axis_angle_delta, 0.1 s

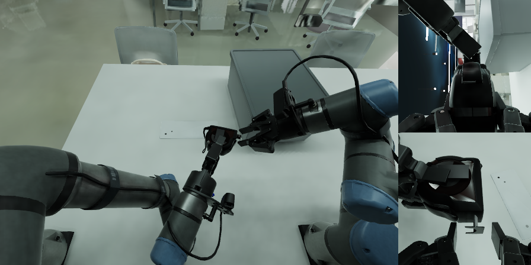R 284 -165 288, 18 69 -71, 97 -25 -1, 41. L 263 -93 286, 89 -46 5, 5 0 -100, 45. Camera 2 -5 721, 57 -5 -82, -3 -100 4

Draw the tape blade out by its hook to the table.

right position: 0.0 0.1 -0.1; rotation: 0.09 -0.15 0.98 0.1; gripper: 0.2
left gripper: 2.5
